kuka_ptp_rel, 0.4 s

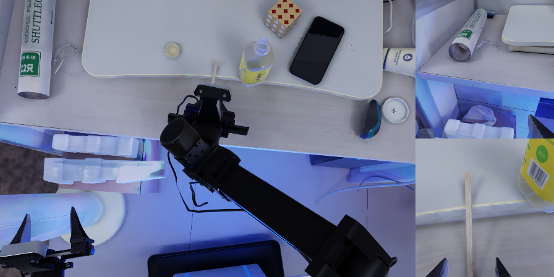R joints 43 121 83 -12 47 45, 453 -42 76, 79 -23 -56, -30 -95 -4, 36. L joints 4 4 2 -8 1 0, 244 307 135, 97 3 -23, 3 -100 1, 87. Camera 260 -8 804, 15 -2 -99, -12 -99 0

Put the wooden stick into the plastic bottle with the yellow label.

R: PTP_REL {A1 -2.63, A2 3.37, A3 1.74, A4 3.66, A5 -1.85, A6 -2.86}
R: GRIP(34.8)
